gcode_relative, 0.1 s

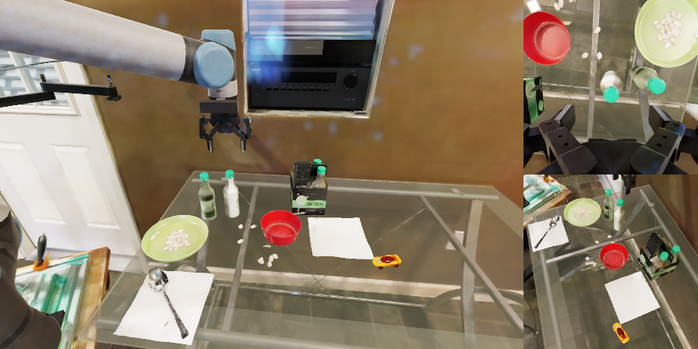R 510 258 241, 0 0 -100, -91 40 0, 83. Camera 342 -405 549, 33 80 -50, 92 -39 -1

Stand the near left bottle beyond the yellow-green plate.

G91 G1 X0.0 Y0.0 Z0.0 A0.0 B0.0 C0.0 S85.0
